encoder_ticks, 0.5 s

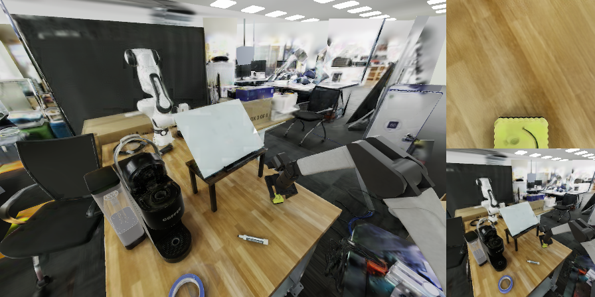R joints -25 140 97 -20 7 13, 460 -229 30, 35 -31 -89, -64 -76 1, 74. Camera 294 329 613, 60 -63 -49, -74 -67 -4
1763,3640,3148,1821,2133,2198,74

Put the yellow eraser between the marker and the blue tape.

1759,3676,3173,1846,2131,2192,74
